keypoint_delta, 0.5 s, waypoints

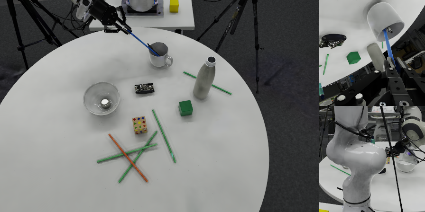R -135 629 674, 77 59 -26, 57 -44 70, 9. Camera 828, -1 89 45, 100 1 0

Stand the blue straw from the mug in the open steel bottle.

R479447502501500504496504498
